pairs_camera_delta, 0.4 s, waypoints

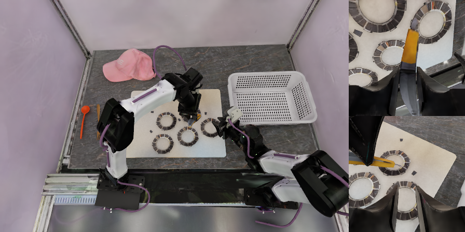R 180 19 917, -55 -63 55, 82 -54 20, 26. L 78 6 932, 37 35 86, 90 8 -42, 25. Camera 945, -6 -45 -89

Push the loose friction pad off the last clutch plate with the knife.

R: position x=+43 y=+14 z=-37 rotation rx=-16.2 ry=+10.8 rz=+0.8 grip=+40 | L: position x=-108 y=+7 z=+16 rotation rx=+23.0 ry=+2.4 rz=-1.2 grip=-25
